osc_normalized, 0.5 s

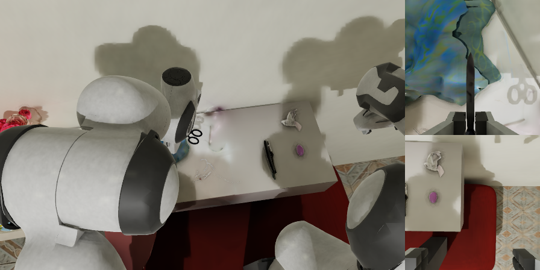R 331 -489 253, 0 0 -100, 1 -100 0, 78. L 470 44 107, -1 0 -100, 88 -48 -1, 9. Camera 27 43 947, 45 -6 -89, -14 -99 0

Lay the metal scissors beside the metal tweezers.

[0.000, 0.000, 0.000, 0.000, 0.000, 0.000, -0.99, -0.052, 0.386, 0.062, -0.006, -0.003, -0.199, 0.84]
